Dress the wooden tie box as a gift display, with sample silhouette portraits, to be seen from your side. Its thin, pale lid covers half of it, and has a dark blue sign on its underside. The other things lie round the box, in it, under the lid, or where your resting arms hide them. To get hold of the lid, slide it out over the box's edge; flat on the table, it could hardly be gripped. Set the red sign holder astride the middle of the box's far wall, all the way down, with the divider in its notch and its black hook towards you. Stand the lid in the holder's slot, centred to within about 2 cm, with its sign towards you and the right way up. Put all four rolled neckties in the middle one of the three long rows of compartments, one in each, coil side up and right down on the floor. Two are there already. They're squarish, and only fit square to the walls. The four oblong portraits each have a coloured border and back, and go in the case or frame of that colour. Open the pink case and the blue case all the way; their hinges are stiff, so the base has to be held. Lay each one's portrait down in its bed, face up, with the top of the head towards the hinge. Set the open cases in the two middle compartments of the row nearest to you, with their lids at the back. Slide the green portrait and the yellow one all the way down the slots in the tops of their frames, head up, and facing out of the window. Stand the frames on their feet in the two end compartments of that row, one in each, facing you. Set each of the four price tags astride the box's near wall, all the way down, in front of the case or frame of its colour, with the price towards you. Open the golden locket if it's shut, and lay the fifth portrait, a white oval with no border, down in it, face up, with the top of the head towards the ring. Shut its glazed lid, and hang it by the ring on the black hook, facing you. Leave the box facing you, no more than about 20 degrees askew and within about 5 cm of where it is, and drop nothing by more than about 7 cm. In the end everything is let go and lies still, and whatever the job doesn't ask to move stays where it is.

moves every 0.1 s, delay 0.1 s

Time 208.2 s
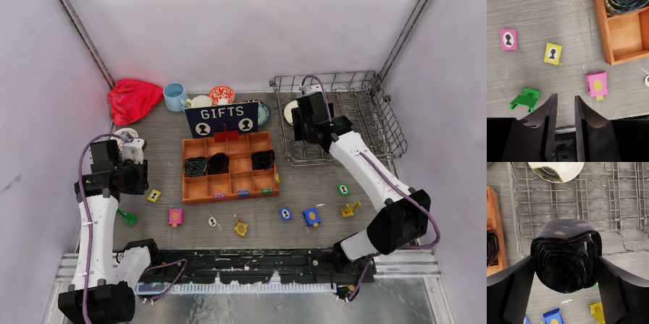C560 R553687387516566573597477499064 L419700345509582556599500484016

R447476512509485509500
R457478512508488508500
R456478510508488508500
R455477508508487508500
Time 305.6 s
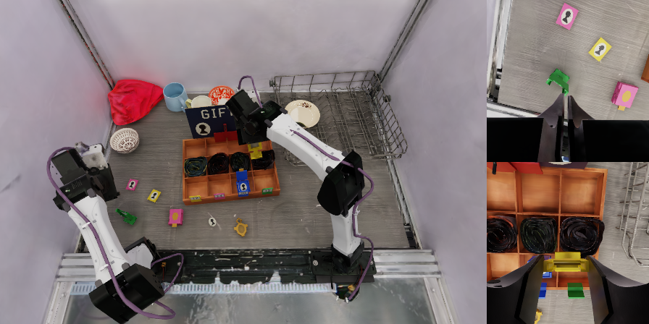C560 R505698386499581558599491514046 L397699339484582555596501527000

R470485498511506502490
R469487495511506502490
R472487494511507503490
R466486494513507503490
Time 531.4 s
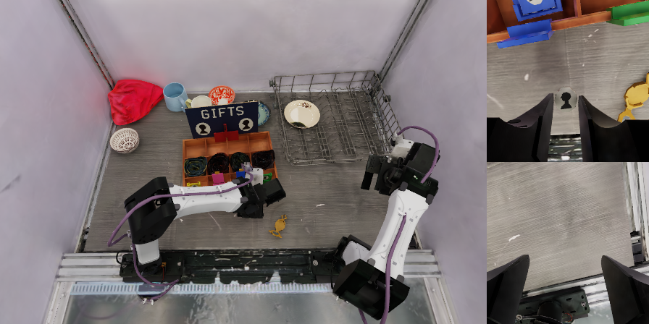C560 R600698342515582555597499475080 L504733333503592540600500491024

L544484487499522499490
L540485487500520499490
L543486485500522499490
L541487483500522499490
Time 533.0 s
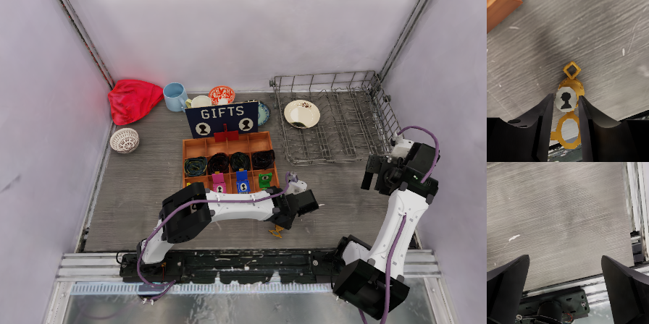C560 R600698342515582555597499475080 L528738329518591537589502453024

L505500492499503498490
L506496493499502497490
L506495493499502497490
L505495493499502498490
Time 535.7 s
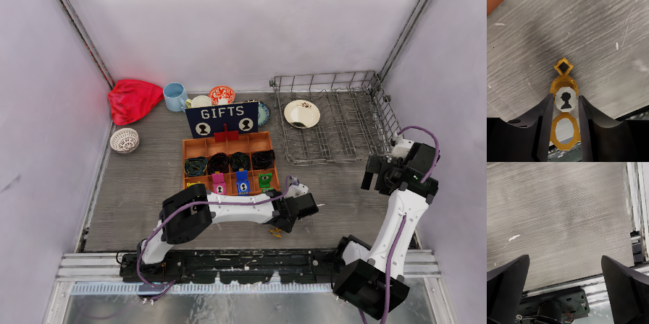C560 R600698342515582555597499475080 L529739326520591536587500451024

L498505502
L498506502
L498505502
L499505501
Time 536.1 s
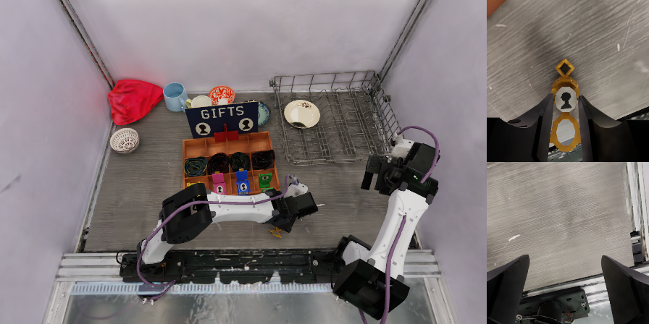C560 R600698342515582555597499475080 L529739327520591535587500451024

L499505500
L499504499
L499504499
L499504499
L499504499
L499504499
L499504499
L499504499
L499504500
L500502500
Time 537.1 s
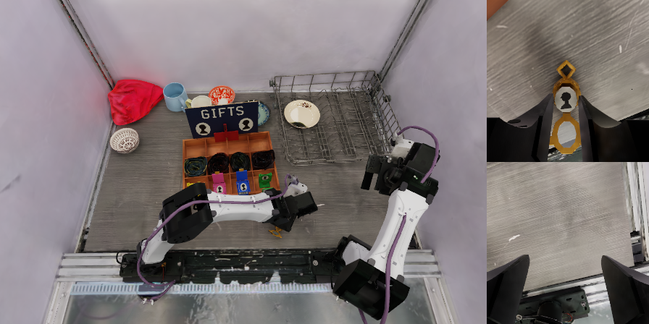C560 R600698342515582555597499475080 L529740327520591535587500451024

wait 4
L500501499
L501504499
L501507498
L501509498499500500490
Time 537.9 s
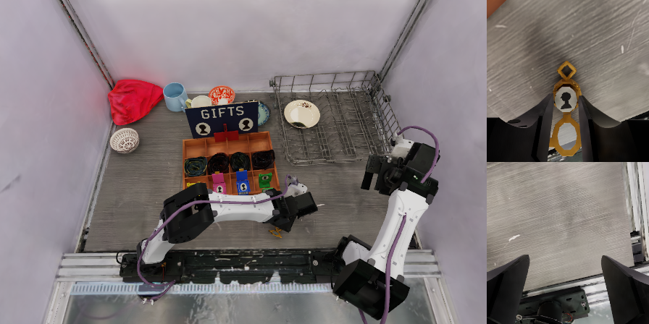C560 R600698342515582555597499475080 L529741327520592535587500451024

L500508498
L501505499
L501502499
L501502499
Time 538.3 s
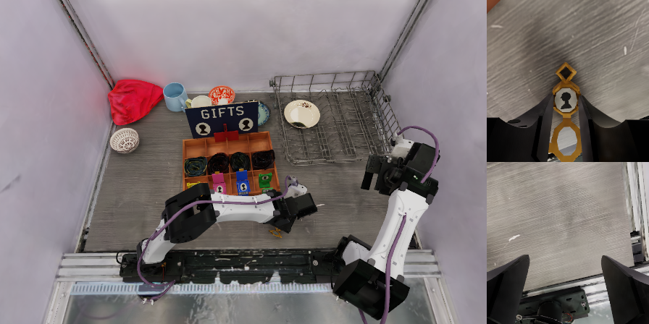C560 R600698342515582555597499475080 L528743327519592535587500451024

L501502499
L501502499
L501502499
hold
L500502499
L499501499
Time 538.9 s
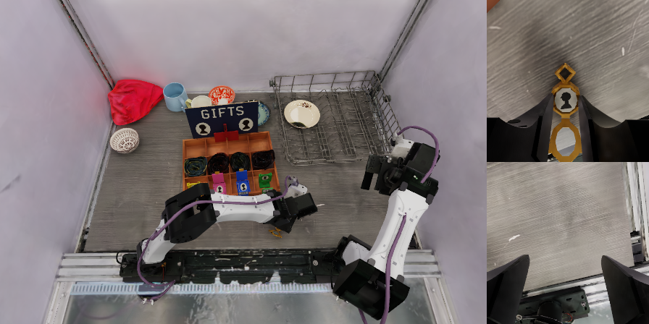C560 R600698342515582555597499475080 L529743327520592535587500451024

L499502499
L499501499
L499502499
L499501499500500501514
L499501499500500501509
L499501499500500501508
L497501500
L496502501
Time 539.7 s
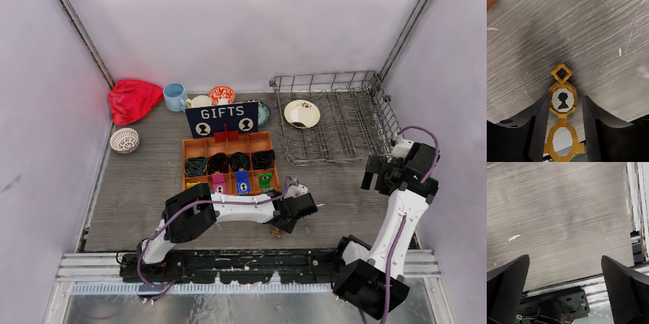C560 R600698342515582555597499475080 L530743327521592534587499451033

L496502501
L497501500
L497501500
L497501500
L497501501
L497501500
L497501500
L497501500
L498501501
L498501500
hold
hold
L498501501
L498501501
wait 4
R488504507500494501500 L500495500
R477508514499489501500 L501490501
R465513519498485502500 L499480501
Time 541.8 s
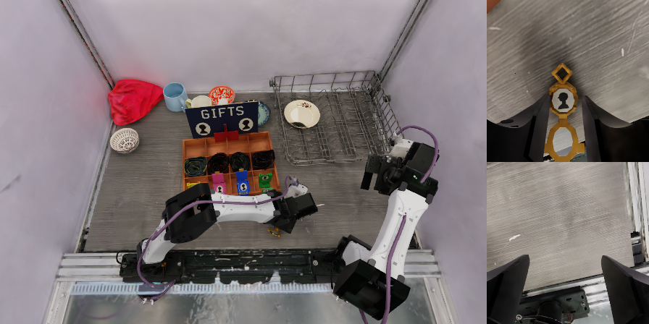C560 R598698342514582555597499478080 L529743327519592535587500451033

R461517519497484502500 L499470502
R467518515496488502500 L501465502501500496500
R469517512497490501491 L497456509502499493500
R470515510498491501491 L492448516503498489500
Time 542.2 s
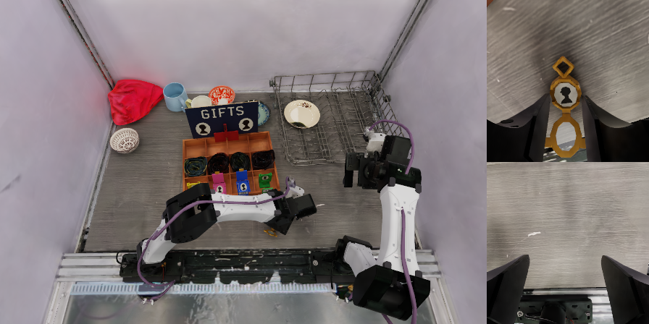C560 R585702348501584555600500498078 L523743326510594533587508451033

R467516509498490501493 L486440521505497487500
R465516506497489501487 L478439523506497486500
R465516504497489500488 L476443521506497487500
R464517503497489500491 L474450519506498488500
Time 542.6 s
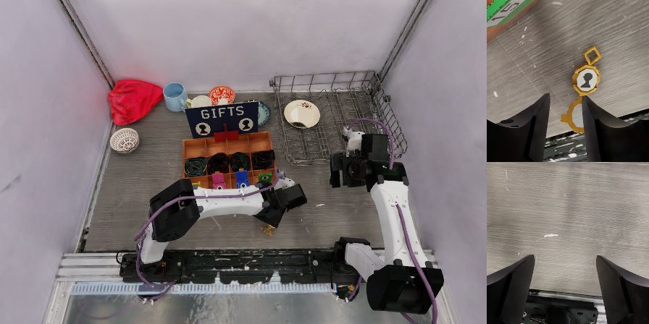C560 R574705351492585552599501513064 L514734330510594534589507455033

R465517500497490499487 L472456517506498489500
R465517498497490499488 L469459517507498490500
R466516496497490499491 L469460516507498489500
R478512497498495500500 L483465513507500489500
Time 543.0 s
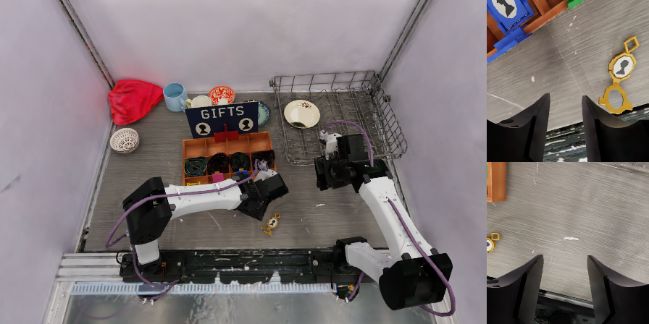C560 R561709350484586548596501529047 L501728333509593536591507459033

R479513495498495499488 L482467513507499489500
R477514493498494499488 L480469514507499490500
R468516489498490499491 L470471515506498490500
R467518486498489499488 L467468518507498489500
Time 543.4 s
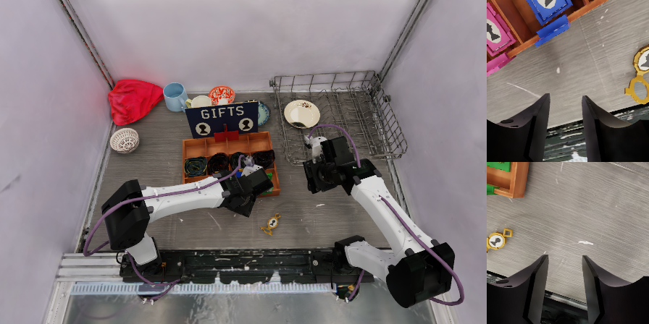C560 R553711349480587545592502539036 L491724335508592537592507462033

R468517485498490498489 L467468518507498489500
R469517485498490498492 L468470517506499490500
R480513490499495498500 L482476512505501490500
R482513488499495498488 L481479511504501491500
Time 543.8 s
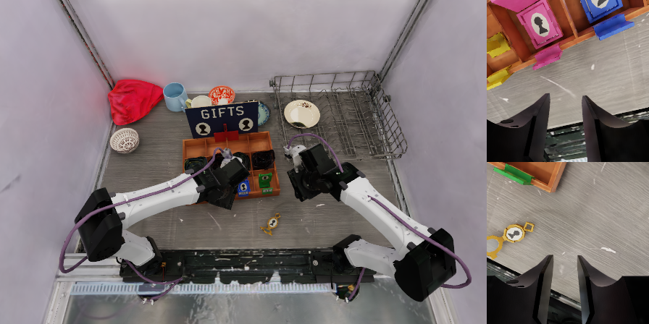C560 R541715344474588539585502553025 L477719340507591540595507469033

R482513485499494498488 L479480511504502490500
R475515480499491498491 L471478513504500490500
R483514485499494498500 L481478512505501490500
R485514484499494498493 L483477511506502490500
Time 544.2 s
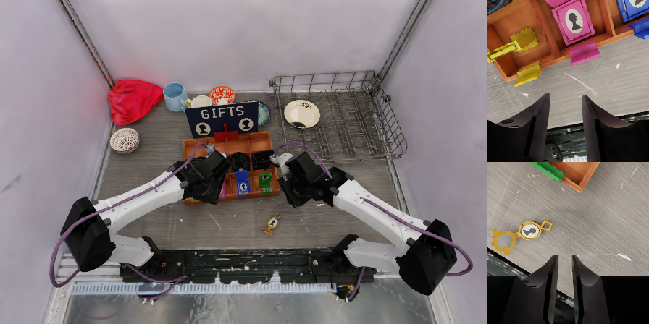C560 R534718339470589535579502562013 L466717342505592540596506473033

R484514482500494498493 L481479510506503490500
R479516475499490497500 L471479512506502490500
R485514481499493498500 L479479511506502491500
R488513482499494498496 L482477511508503491500
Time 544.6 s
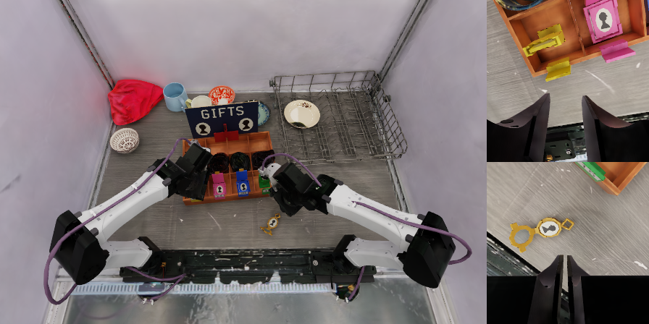C560 R527721332467589531571501570003 L455715344505592540597505477033

R488513480500494498500 L481478510508504491500
R484515472500491497500 L473476512508503491500
R489514478500494497500 L480477511509503491500
R492514480500495497500 L481476509510505492500
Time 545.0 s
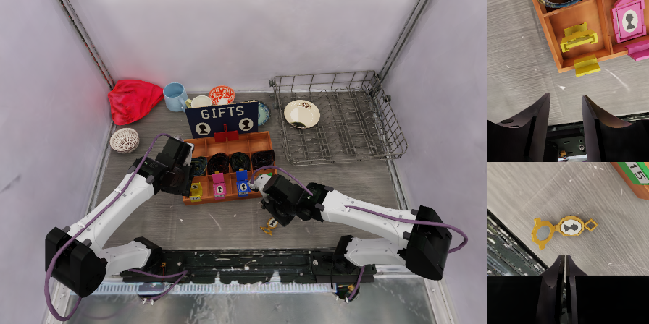C560 R521723325465590526563501578000 L445712346505591540598503482033

R493513480501495498500 L480476508510505492500
R490515472501492497500 L471473509512504492500
R494513479501494498500 L480475509512504493500
R497512484501496498500 L482474507514506494500
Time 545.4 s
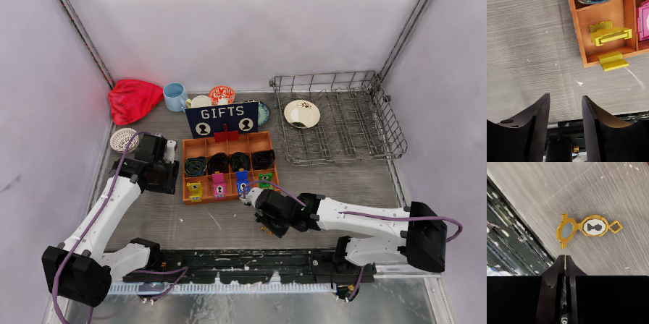C560 R517726317464590523554501584000 L434709346505591541599501486033

R499511486501497498500 L481473506515506495500
R498511483501496498500 L475470506516504495500
R499510487501497498500 L471468504518503497500
R503509495 L476469504518505498500
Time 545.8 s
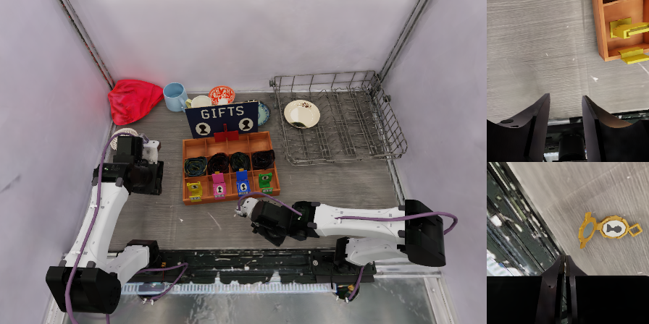C560 R515727311462590520548501588000 L424707344505590543599500489033

R504507502501502498500 L487471507518507498500
R505506503501502498500 L497474511516508499500
R505506502501502498500 L505476514515509499500
R506512504501502498500 L507477515515507499500
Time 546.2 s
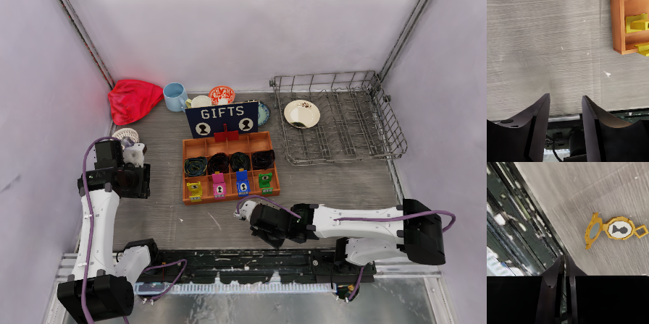C560 R514728310462590520547501588000 L417705341504589546600500490033

R507518505501502498500 L506477516515506498500
R505516505 L506477517515505498500
R502514505 L506477517515505498500
R499511506 L505478517515504499500
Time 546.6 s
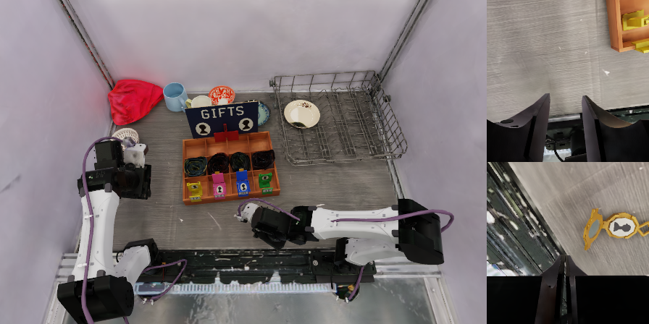C560 R516733310465591520548499588000 L418704341507588547599499487033

R500512506 L503481516512503500500
R501510505 L501488512508502500500
R501508505 L500495508504501500500
R500507505 L499500504
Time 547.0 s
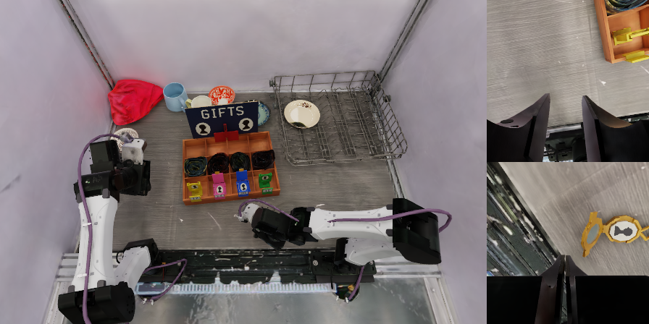C560 R516736311464591521549499587000 L419699345509582556599500484033

R501509505 L499502501
R502511504 L499503499
R501510503 L499504498
R500506503 L499504498
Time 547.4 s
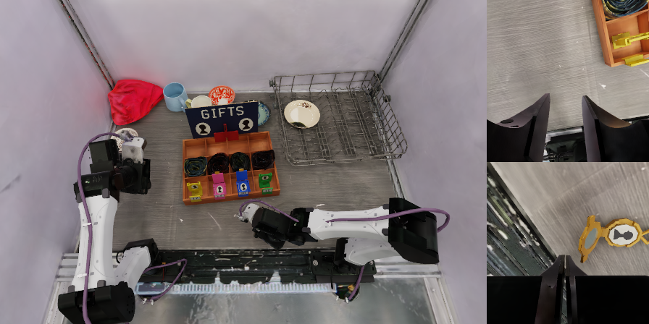C560 R517738311464591521549499587000 L419698346509581558599501483033

R500503503 L499503498
R500501502 L499503498
R501501502 L499503498
R502502501 L499503498
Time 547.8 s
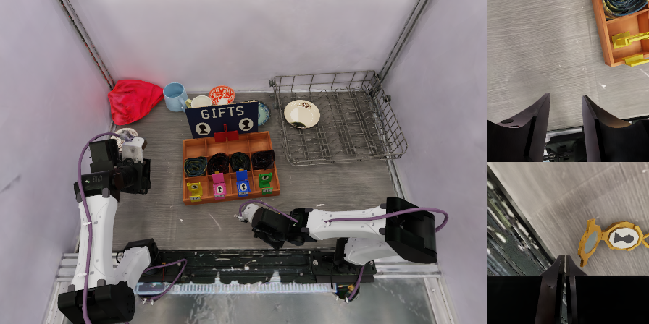C560 R516739312464591521549499587000 L419699346509581557599500483033

R502502501 L500503498
R502501501 L500503498
L500503498
L500503498
